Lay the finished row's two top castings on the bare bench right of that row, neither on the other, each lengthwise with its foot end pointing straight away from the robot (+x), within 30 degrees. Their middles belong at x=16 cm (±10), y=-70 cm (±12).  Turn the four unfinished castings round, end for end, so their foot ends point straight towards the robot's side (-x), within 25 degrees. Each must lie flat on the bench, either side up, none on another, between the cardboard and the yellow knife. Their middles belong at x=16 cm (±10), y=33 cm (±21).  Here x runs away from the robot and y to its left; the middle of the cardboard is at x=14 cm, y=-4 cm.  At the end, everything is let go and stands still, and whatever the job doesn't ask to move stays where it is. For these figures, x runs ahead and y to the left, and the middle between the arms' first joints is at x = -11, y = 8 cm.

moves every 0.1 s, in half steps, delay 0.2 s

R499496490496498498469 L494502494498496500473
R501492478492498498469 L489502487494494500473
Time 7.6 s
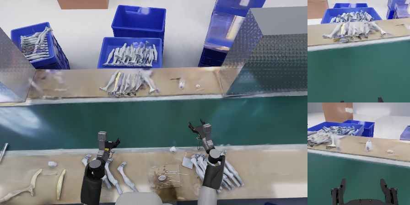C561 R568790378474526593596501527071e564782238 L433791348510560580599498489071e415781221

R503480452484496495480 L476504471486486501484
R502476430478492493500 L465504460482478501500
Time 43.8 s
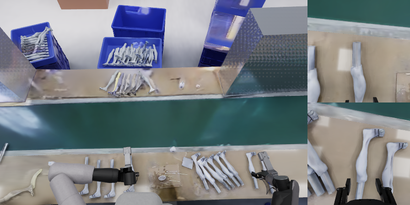C561 R659805298509593535598485514051e611730208 L465810295498599515599500514051e390728283

L498496498
L498496498
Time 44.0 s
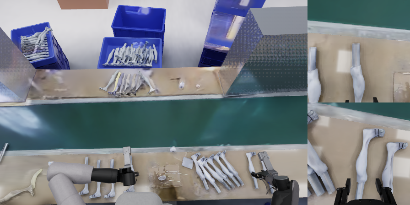C561 R659805298509593535598485514051e611730208 L465809295499599515599499514051e390727283

hold
hold
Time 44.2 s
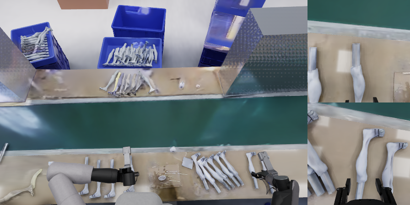C561 R659805298509593535598485514051e611730208 L465809295499599515599499514051e390727283

hold
hold
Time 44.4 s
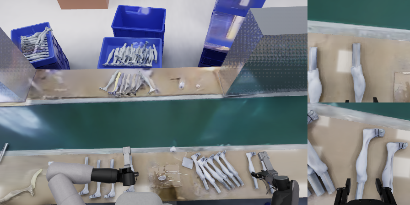C561 R659805298509593535598485514051e611730208 L465809295498599515599499514051e390727283

hold
hold
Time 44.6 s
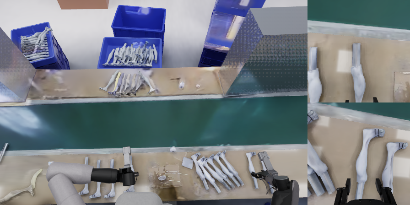C561 R659805298509593535598485514051e611730208 L465809294498599515599499514051e390727283

hold
hold
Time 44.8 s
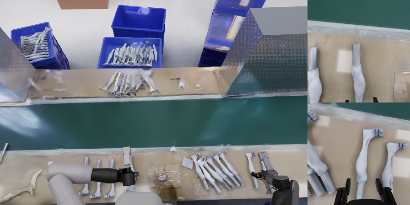C561 R659805298509593535598485514051e611730208 L465809294498599515599499514051e390727283

hold
hold
